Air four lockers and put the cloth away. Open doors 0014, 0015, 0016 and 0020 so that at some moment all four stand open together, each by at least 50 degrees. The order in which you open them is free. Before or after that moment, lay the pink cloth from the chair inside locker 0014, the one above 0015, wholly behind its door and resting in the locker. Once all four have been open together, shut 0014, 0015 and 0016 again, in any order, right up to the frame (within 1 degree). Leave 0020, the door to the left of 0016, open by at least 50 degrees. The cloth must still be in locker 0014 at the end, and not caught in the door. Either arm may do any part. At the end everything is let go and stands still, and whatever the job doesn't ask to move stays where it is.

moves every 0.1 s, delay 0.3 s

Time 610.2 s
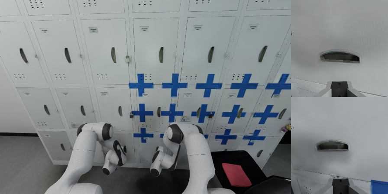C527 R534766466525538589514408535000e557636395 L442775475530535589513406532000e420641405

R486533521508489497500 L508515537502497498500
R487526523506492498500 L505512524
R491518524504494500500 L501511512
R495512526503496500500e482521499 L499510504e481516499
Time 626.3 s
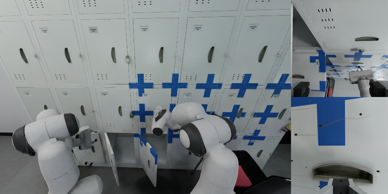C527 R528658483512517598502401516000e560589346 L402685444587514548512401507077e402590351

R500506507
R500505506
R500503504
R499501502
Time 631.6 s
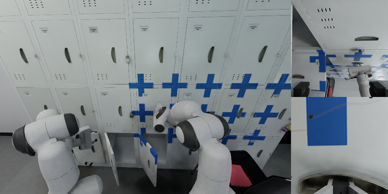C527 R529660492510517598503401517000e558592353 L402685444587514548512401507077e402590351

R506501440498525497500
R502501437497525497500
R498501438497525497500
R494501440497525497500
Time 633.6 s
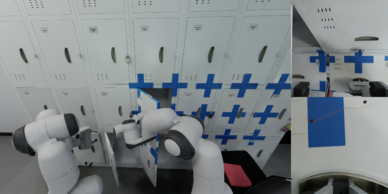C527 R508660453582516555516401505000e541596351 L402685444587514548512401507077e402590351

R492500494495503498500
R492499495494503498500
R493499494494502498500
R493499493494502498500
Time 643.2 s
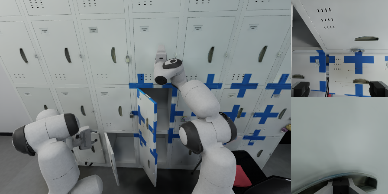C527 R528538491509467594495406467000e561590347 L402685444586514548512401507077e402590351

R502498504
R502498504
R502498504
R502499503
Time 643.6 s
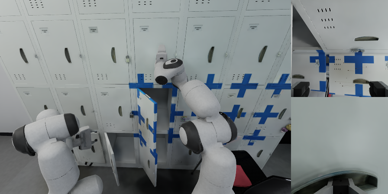C527 R529538491509467594495406467000e561590347 L402685444586514548512401507077e402590351

R502499503
R502500502
hold
hold
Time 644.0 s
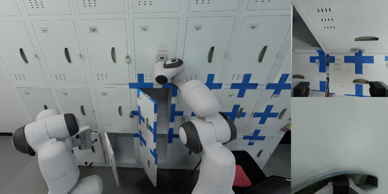C527 R529537492508467594497405468000e561590348 L402685444586514548512401507077e402590351

hold
R504500500
R506500500
R509500500
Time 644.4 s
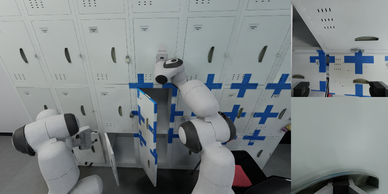C527 R529537492509467594497405468000e561590349 L402685444586514548512401507077e402590351

R512500500
R514500498
R516500497500502500500
R517500492500505501500
R517500487500508501500
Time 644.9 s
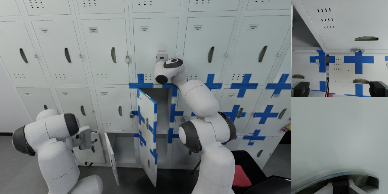C527 R529537492508468594497405468000e561590349 L402685444586514548512401507077e402590351

R517500479500512501500
R516501470500516501500
R513501457499520501500
R510501446499523501500
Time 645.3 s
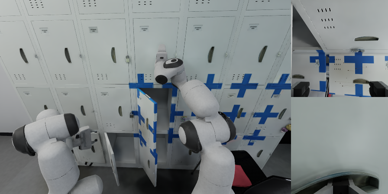C527 R529537492510467594496406467000e561590348 L402685444586514548512401507077e402590351

R505501439499524501500
R500500436499524501500
R495500436499523500500
R492500438499522500500
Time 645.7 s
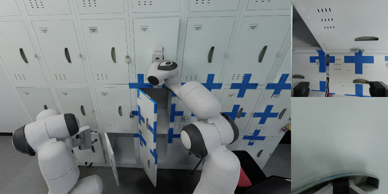C527 R529537486528467590490406468000e561588342 L402685444586514548512401507077e402590351

R488500441500521500500
R485500444500521500500
R481500447500520499500
R479500449500520500500
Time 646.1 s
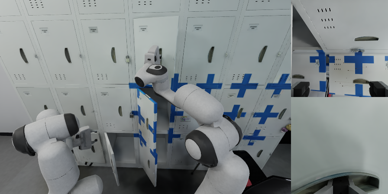C527 R525537473549468581483405472000e561586335 L402685444586514548512401507077e402590351

R477500454501519500500
R476500457501520500500
R475499461502520500500
R472499462502520500500
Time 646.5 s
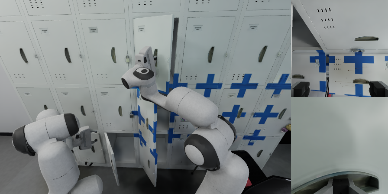C527 R517537460563468571478405477000e557587334 L402685444586514548512401507077e402590351

R468499463503519500500
R464499464503518500500
R459499465504516500500
R457497467504515501500
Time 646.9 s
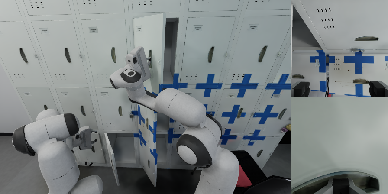C527 R508538453573469561474405483000e549589339 L402685444586514548512401507077e402590351

R466496472504511501500
R468494476505509501500
R471492478505507501500
R472489479505506500500
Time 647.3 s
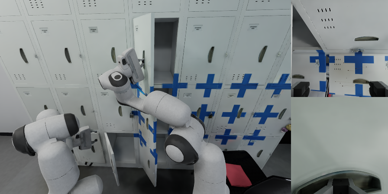C527 R498539448581469550471405487000e539594345 L402685444586514548512401507077e402590351

R475489481505505500500
R479489486505504500500
R483490490506503500500
R486490492506502500500
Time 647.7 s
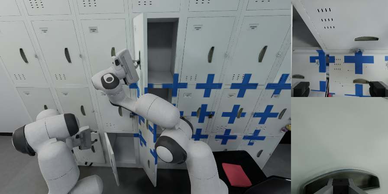C527 R491540446584469545471405490000e530600350 L402685444586514548512401507077e402590351

R489490493506502500500
R490489494506501499500
R491488495505501499500
R492488496505500499500
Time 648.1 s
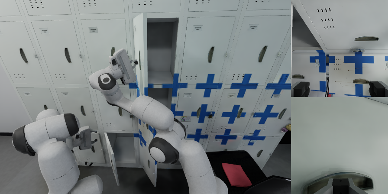C527 R488540447585470543471405491000e525606354 L402685444586514548512401507077e402590351

R492487494505500498500
R493487492506500498500
R493487490506500498500
R494487489506500498500
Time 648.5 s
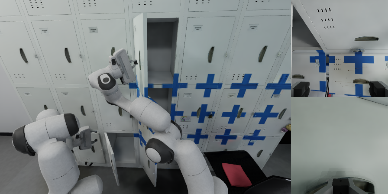C527 R487541449586471543472404491000e521610357 L402685444586514548512401507077e402590351

R494487488505500497500
R494487488505500497500
R494490489504500498500
R495493492
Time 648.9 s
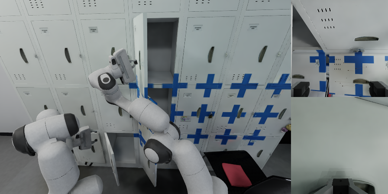C527 R487540450586471542472404490000e520612358 L402685444586514548512401507077e402590351

R497497495
R498500498
R500501501
hold
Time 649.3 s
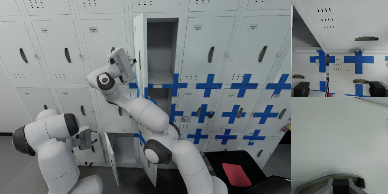C527 R486537447585467541470405487000e520612357 L402685444586514548512401507077e402590351

hold
hold
hold
hold
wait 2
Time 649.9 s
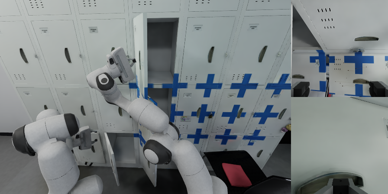C527 R485537447585467541470406486000e519612357 L402685444586514548512401507077e402590351

hold
hold
hold
hold
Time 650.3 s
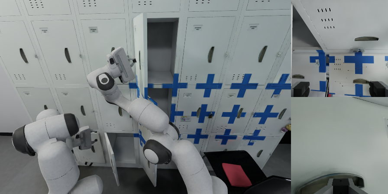C527 R486537447585468541471405486000e519612357 L402685444586514548512401507077e402590351

R486503494500493501500
R472505488499486502500
R470505487500485503500
R472507475499482506500
R478509467498481509500
R486509469498483508500
R493514463496483511500
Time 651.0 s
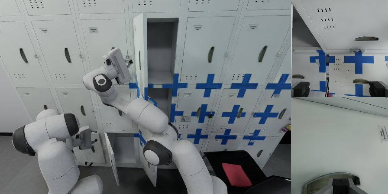C527 R479539445582469548473405485000e519611355 L402685444586514548512401507077e402590351

R498521459495483514500
R502520468496488512500
R507525466496489514500
R511532466495490517500
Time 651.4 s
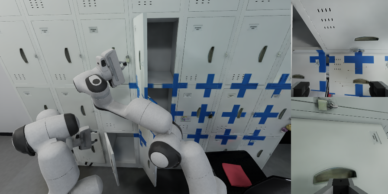C527 R472541437575478563485402485000e523604348 L402685444586514548512401507077e402590351

R513539464493490520500
R514540460492489521500
R516540459492489522500
R518540458493489522500
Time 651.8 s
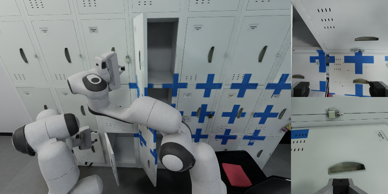C527 R470546429568494573502401490000e531596340 L402685444586514548512401507077e402590351

R518540460493489522500
R519542461493489522500
R520543462493490523500
R522544462492491523500
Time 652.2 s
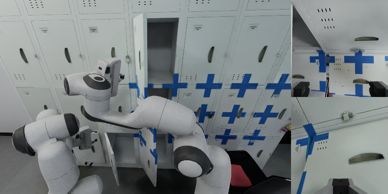C527 R470556418558515580525403501000e541590332 L402685444586514548512401507077e402590351

R528544465492494524500
R534543469491497525500
R542541476490502526500
R548538482489505526500
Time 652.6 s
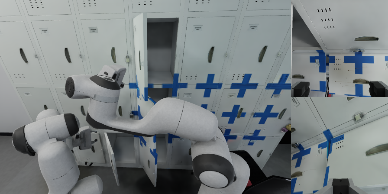C527 R470564407542533585544411513000e553586323 L402685444586514548512401507077e402590351

R552535487488509526500
R554533490488511526500
R554532491488512526500
R553531492487513526500
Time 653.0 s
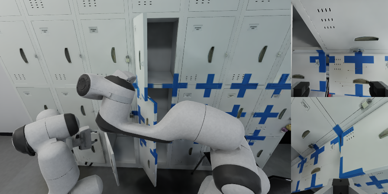C527 R478571400532549581563425521000e565585315 L402685444586514548512401507077e402590351

R552532491487513526500
R552531491487513527500
R551532490487513527500
R551532489486513527500
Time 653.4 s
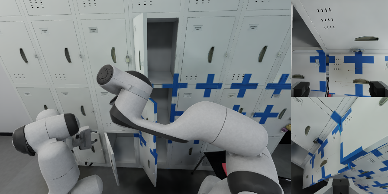C527 R491575400527564572580443520000e575586310 L402685444586514548512401507077e402590351

R550532489486513527500
R549532489486513527500e542518471
R547530493489507528500e546521470
R545528498492502528500
